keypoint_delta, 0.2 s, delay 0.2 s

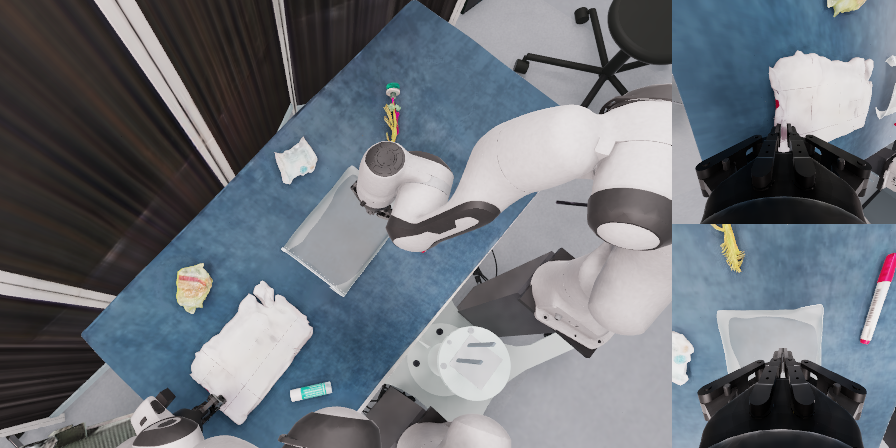R 83 1155 332, -1 100 0, 76 1 -65, 1. L -271 1174 -119, 31 90 29, 62 -43 66, 10. Camera 1210, 0 97 25, 100 0 0

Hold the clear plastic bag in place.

R499510505505500495498500501 L483502498490506495501497507
